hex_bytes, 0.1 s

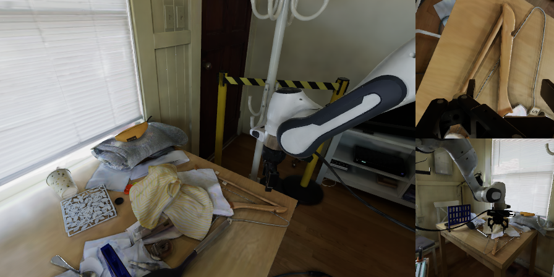R 227 533 567, 0 100 1, -10 1 -99, 79. Camera 660, 2 53 85, 100 -3 0

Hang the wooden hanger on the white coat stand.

78A81E8D180080080090A
